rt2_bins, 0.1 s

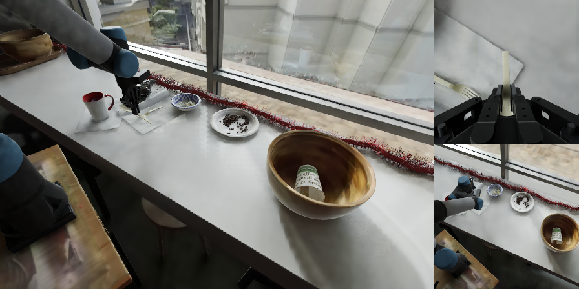R 411 237 99, -1 -9 -100, -80 -60 6, 10. Camera 145 -541 589, 51 54 -67, 74 -67 2

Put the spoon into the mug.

0 120 146 138 142 141 134 254
